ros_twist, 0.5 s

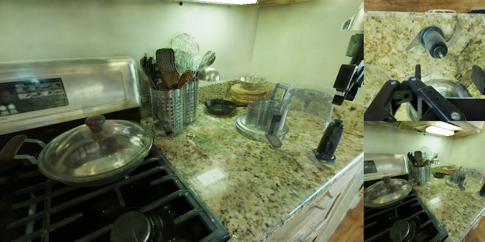R 395 -104 190, 0 4 -100, -5 100 4, 70. Camera 199 506 366, 78 -42 -45, -48 -88 -1

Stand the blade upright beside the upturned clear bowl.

twist: {linear: {x: 0.003, y: -0.002, z: 0.000}, angular: {x: 0.00, y: 0.00, z: 0.01}}
gripper: {position: 0.070}
